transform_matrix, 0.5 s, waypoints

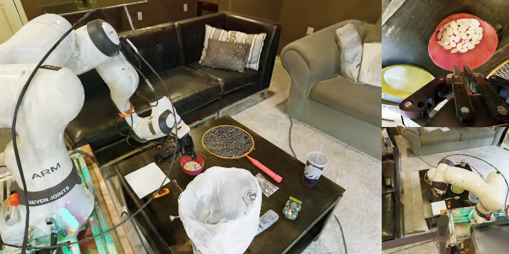R 527 242 93, 33 -29 -90, 66 75 0, 9. Camera 87 -491 899, 41 70 -59, 86 -52 -2
matrix: -0.673 0.660 0.334 0.527 0.594 0.751 -0.288 0.242 -0.440 0.005 -0.898 0.093; gripper: 0.009

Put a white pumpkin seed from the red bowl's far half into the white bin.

matrix: -0.590 0.751 0.297 0.543 0.667 0.660 -0.345 0.239 -0.455 -0.006 -0.890 0.018
